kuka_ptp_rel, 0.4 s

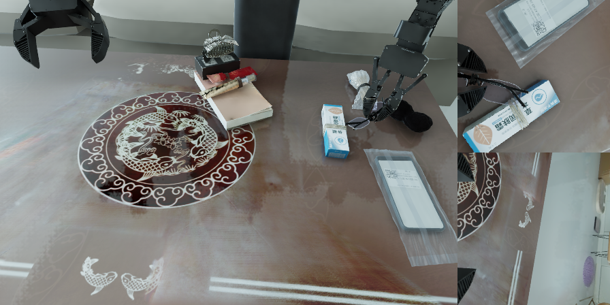R joints 9 -10 -17 -115 9 44 41, 472 -337 191, 78 23 -58, 28 -96 0, 94. L joints -30 65 -71 -106 67 33 16, 353 251 49, 36 -23 -90, -54 -84 0, 16. Camera 893 -14 493, -66 -7 -75, -11 99 1

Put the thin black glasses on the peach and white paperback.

L: PTP_REL {A1 -0.44, A2 1.04, A3 0.32, A4 -1.68, A5 1.08, A6 0.82, A7 0.56}
L: GRIP(10.9)
